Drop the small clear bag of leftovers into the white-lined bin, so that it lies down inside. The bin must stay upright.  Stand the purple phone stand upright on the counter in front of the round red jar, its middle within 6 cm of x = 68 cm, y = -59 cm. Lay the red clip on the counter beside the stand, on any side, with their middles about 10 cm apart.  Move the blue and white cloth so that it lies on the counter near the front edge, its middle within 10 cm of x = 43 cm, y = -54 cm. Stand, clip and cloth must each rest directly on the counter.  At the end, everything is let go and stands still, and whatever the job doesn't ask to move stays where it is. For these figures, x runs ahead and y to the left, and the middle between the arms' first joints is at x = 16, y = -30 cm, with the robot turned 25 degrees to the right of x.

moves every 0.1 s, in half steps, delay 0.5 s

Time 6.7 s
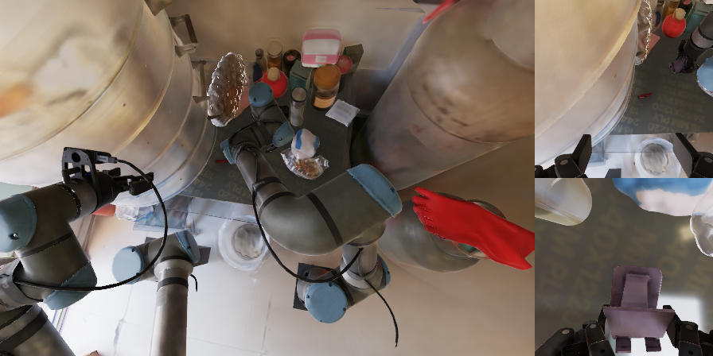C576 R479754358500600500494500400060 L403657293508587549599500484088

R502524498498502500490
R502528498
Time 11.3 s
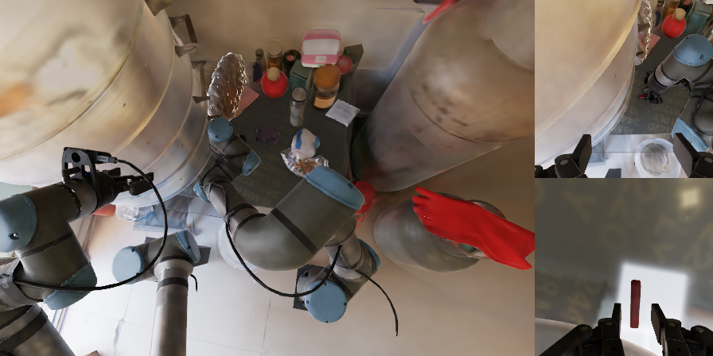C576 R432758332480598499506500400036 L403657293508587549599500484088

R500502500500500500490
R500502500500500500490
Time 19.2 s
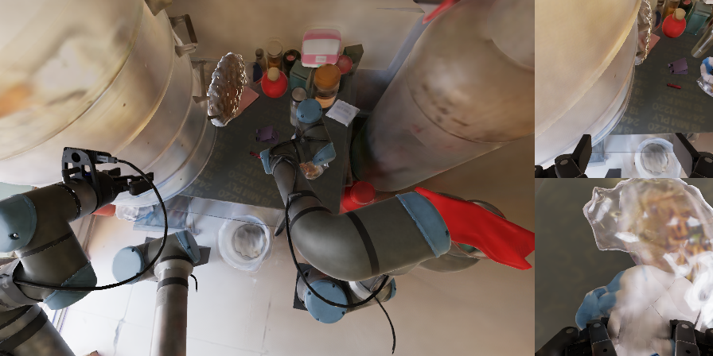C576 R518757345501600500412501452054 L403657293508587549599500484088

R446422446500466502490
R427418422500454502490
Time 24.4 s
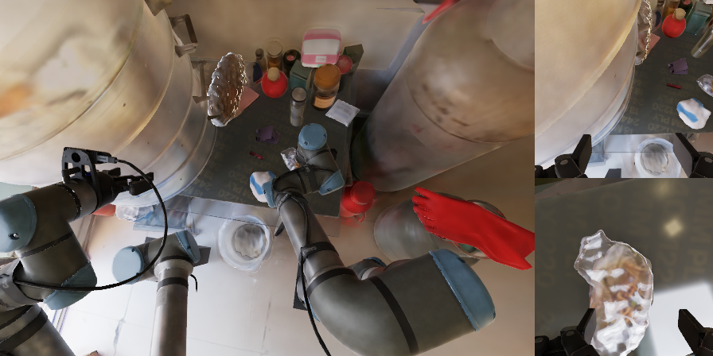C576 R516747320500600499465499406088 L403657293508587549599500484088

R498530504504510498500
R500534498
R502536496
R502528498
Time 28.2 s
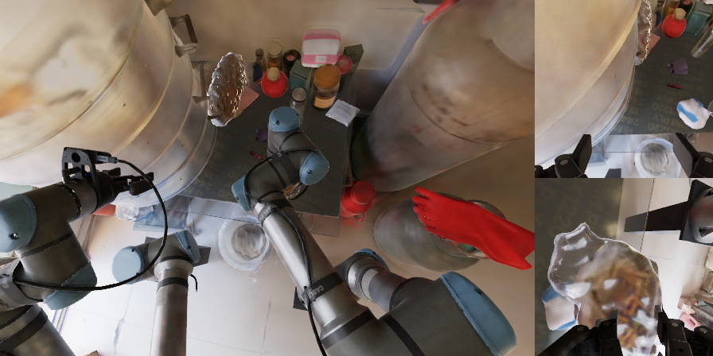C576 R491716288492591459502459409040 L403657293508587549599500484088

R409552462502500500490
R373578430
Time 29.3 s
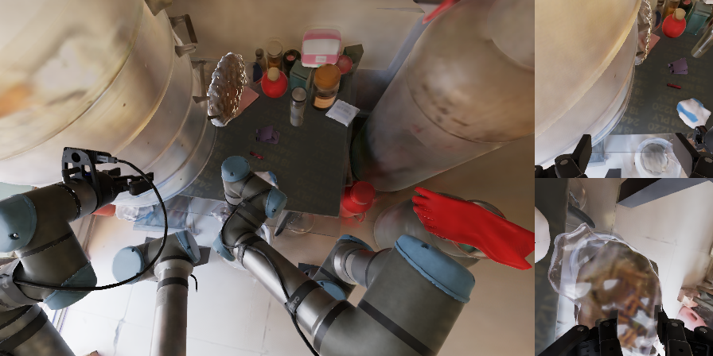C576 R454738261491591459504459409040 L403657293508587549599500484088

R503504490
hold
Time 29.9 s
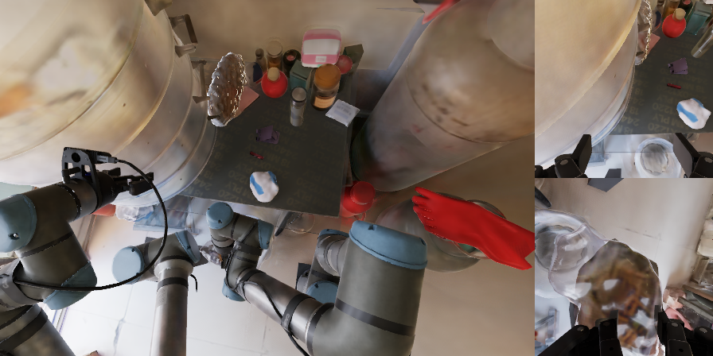C576 R444750232492589454507455411040 L403657293508587549599500484088

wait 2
R498508502500502498490
R491528507503506494490
R482560516509514489490
R473592525514522484490
R471618529520530480490
R475638531524536477490
R481650532526540479490
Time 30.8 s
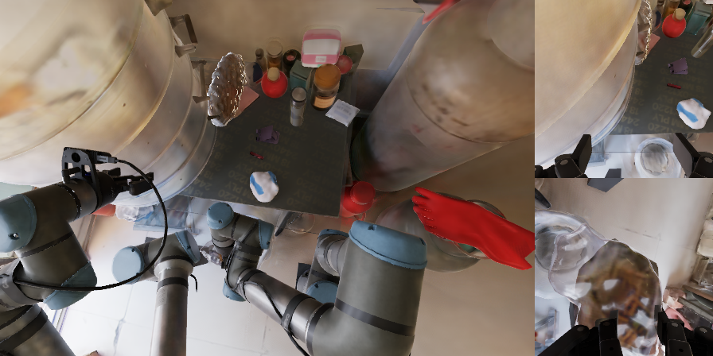C576 R444751232493589454506455411041 L403657293508587549599500484088

R490656533528542481490
R498654532528544483490
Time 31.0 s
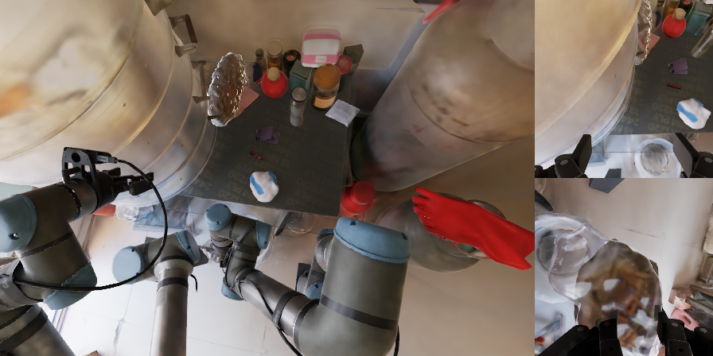C576 R442756233494590458500457410041 L403657293508587549599500484088

R507644529529544487490
R515630528527542491490
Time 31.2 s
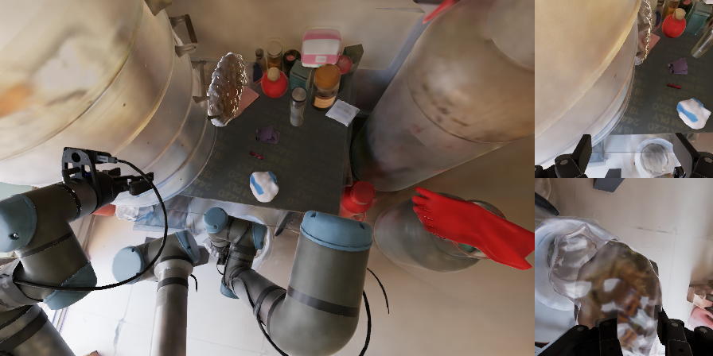C576 R440767236496593464488464408041 L403657293508587549599500484088

R521612524526536495490
R523590522522530498490
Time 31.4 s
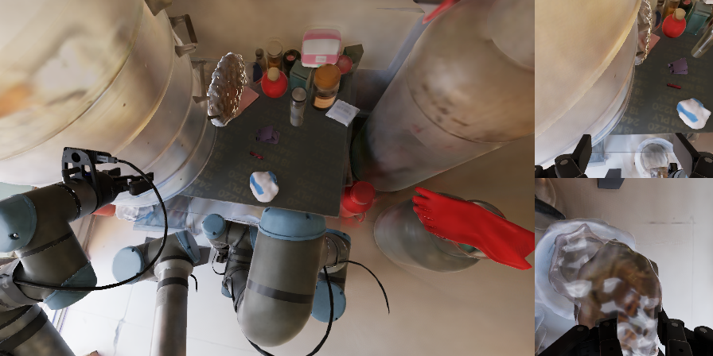C576 R438781239498596472474473407041 L403657293508587549599500484088

R520566516518524498490
R515540510510516499490
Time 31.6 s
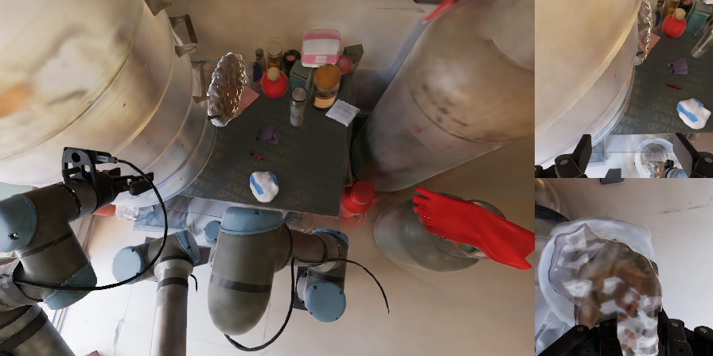C576 R437791241499598479464480409041 L403657293508587549599500484088

R507520505504508500490
R502506502
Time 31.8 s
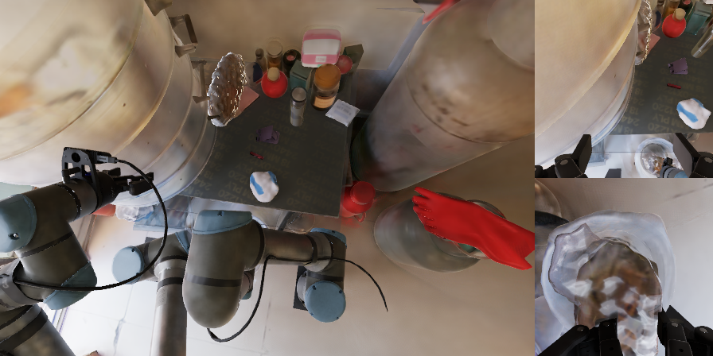C576 R439806245500599490449491415041 L403657293508587549599500484088

hold
hold
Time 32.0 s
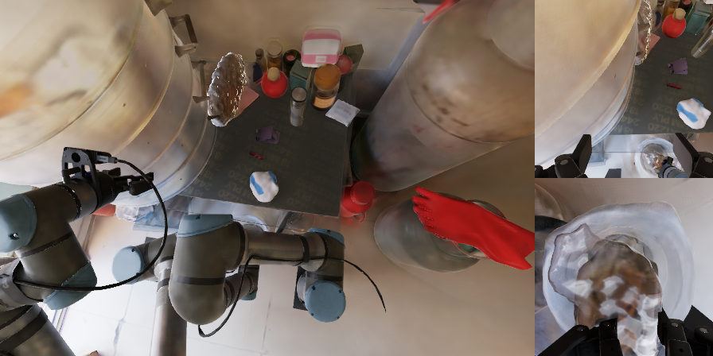C576 R440814246499600497441497419041 L403657293508587549599500484088

hold
R502502500502498498540
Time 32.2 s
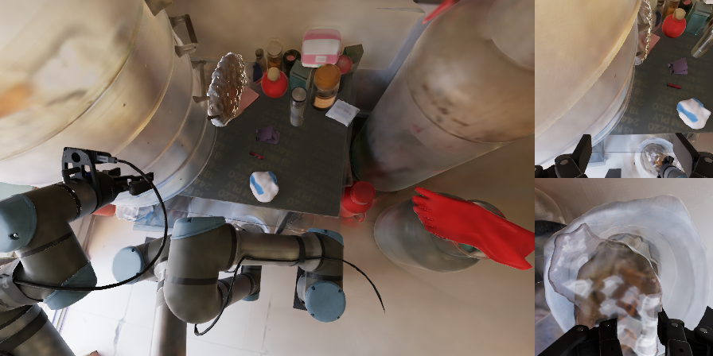C576 R442817247500600500437500422041 L403657293508587549599500484088

R502502500502498498540
R502502500502498498540
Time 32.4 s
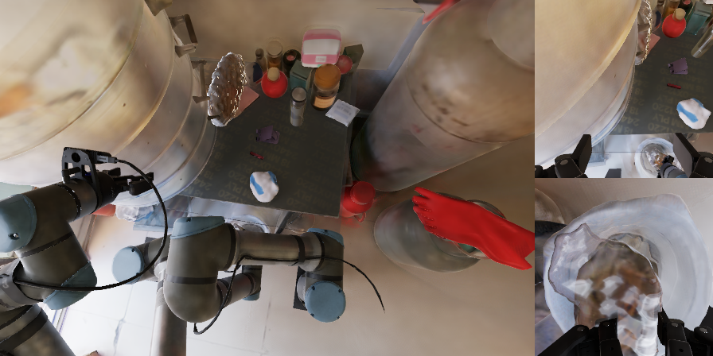C576 R442818247500600500437499423041 L403657293508587549599500484088

R498500500500500500540
R498500500500500500527
R498500500500500500514
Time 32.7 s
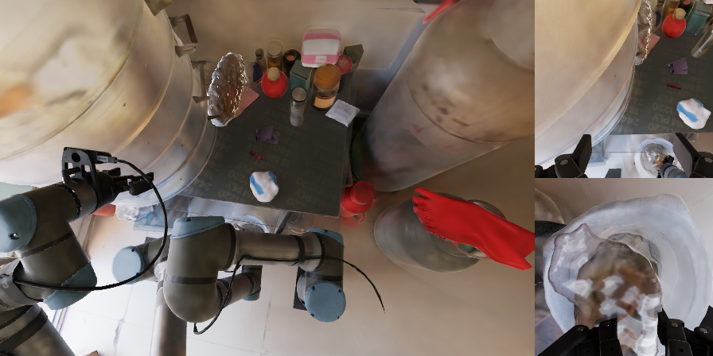C576 R442818247500600500437500423041 L403657293508587549599500484088

R489474493494490501500
R480446486486480502500
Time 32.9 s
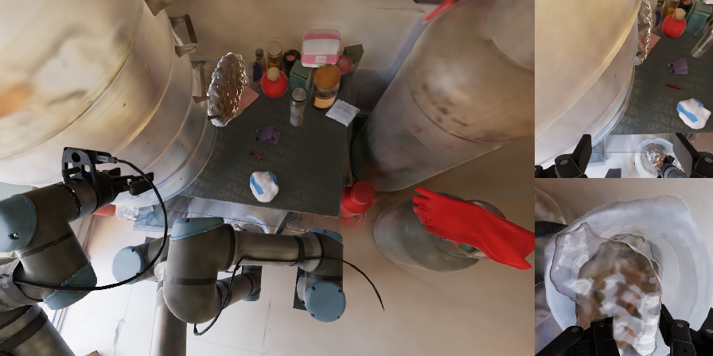C576 R442818247501600500437501422054 L403657293508587549599500484088

R476424483480474502500
R480422482480474502500
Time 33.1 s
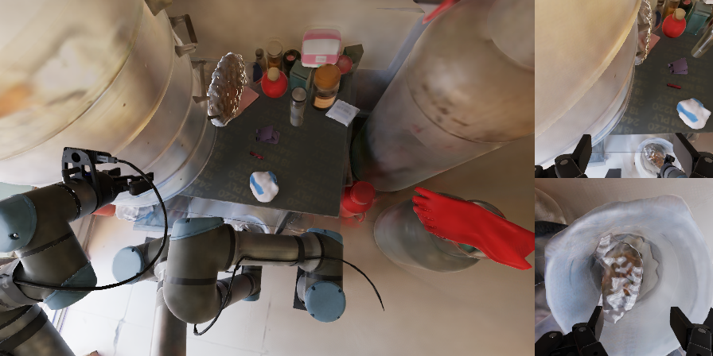C576 R442818247501600500437501422080 L403657293508587549599500484088

R484420482482474504500
R486416481483472506500
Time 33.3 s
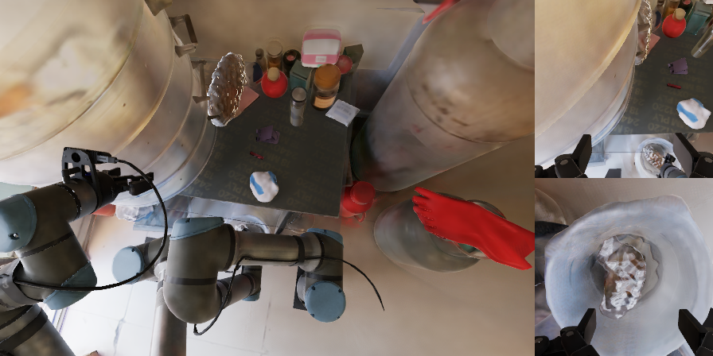C576 R442818247501600500437501422088 L403657293508587549599500484088

R490414481483472506500
R494412483483472506500
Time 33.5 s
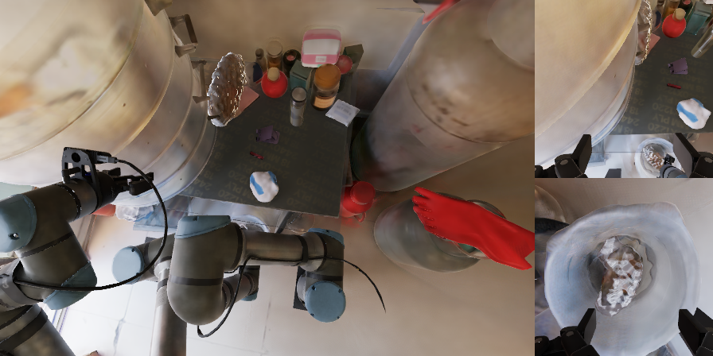C576 R440812246501600495443496418088 L403657293508587549599500484088

R497442488489484505500
R498474496494494503500
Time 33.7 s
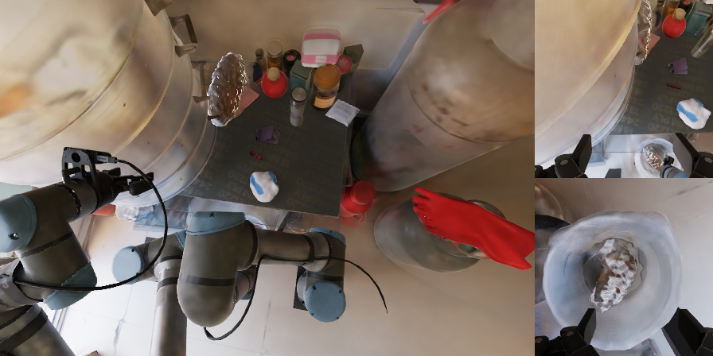C576 R439807244501600490448492415088 L403657293508587549599500484088

hold
hold
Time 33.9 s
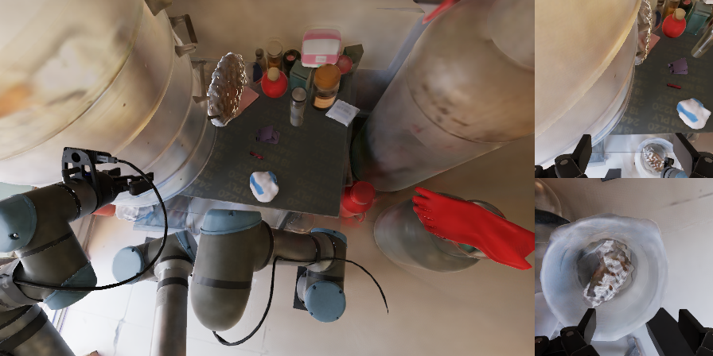C576 R438798242500599484458485410088 L403657293508587549599500484088

hold
hold
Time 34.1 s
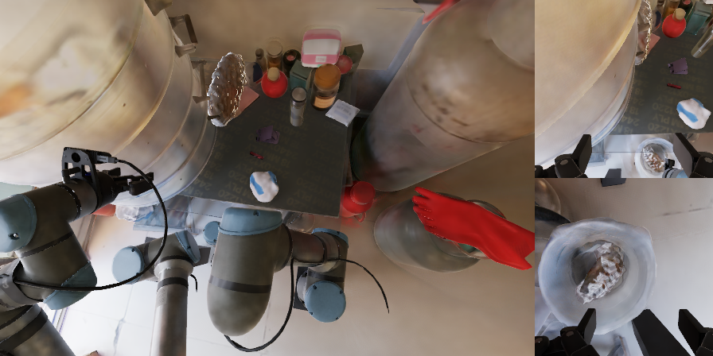C576 R438792241500598479464481409088 L403657293508587549599500484088

hold
hold
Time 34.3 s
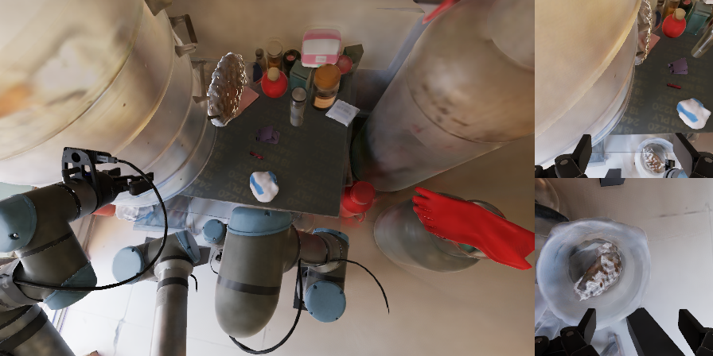C576 R437788240499597477467478408088 L403657293508587549599500484088

hold
hold
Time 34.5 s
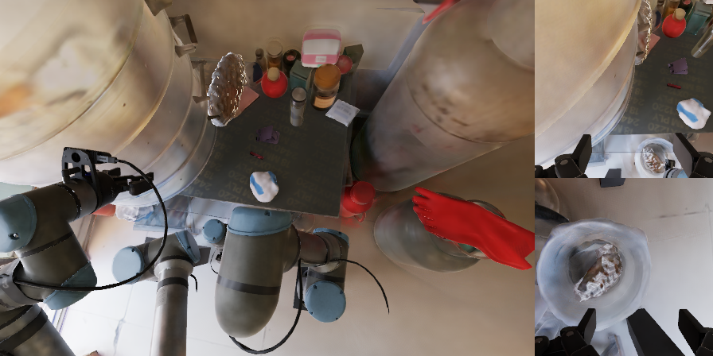C576 R437789240500597477467478408088 L403657293508587549599500484088

hold
hold
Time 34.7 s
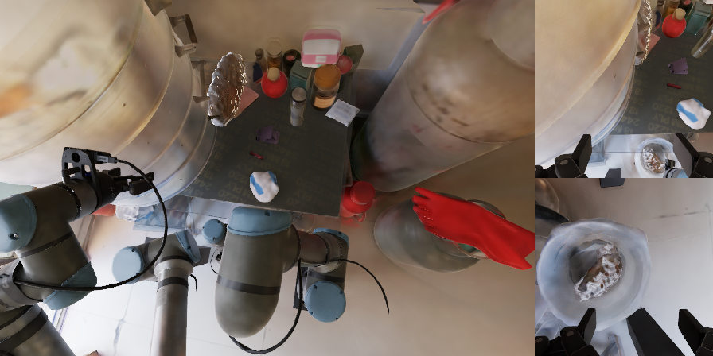C576 R437789240500597477467478408088 L403657293508587549599500484088

hold
hold
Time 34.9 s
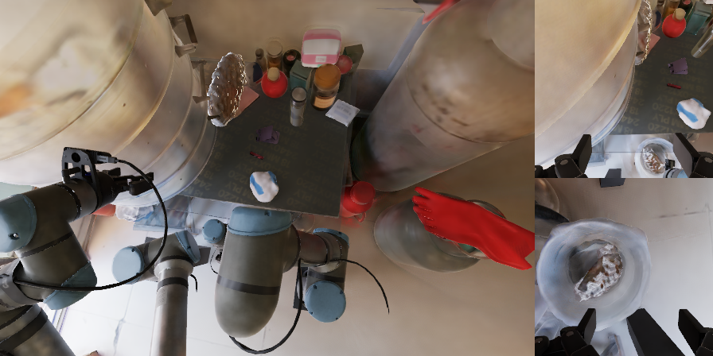C576 R437789240500597477467478408088 L403657293508587549599500484088

hold
hold
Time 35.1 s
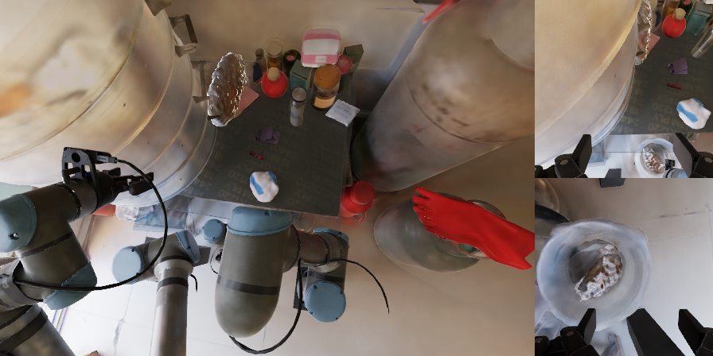C576 R437789240500597477467478408088 L403657293508587549599500484088

hold
hold
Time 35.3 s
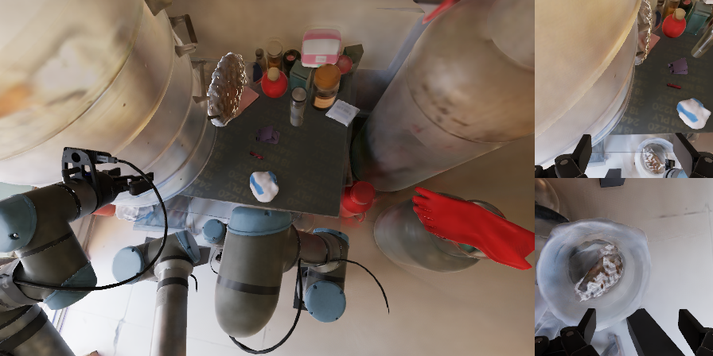C576 R437789240500597477467478408088 L403657293508587549599500484088

hold
hold
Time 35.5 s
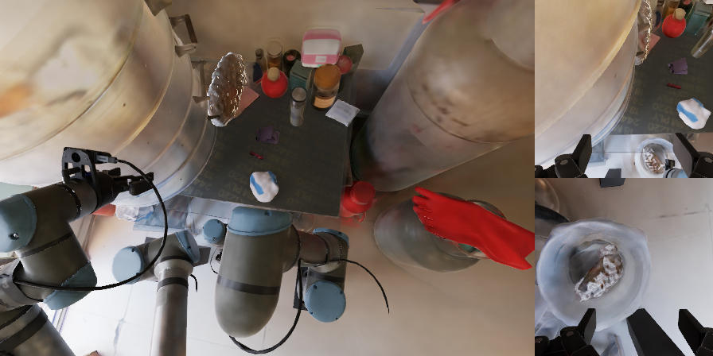C576 R437789240500597477467478408088 L403657293508587549599500484088

done
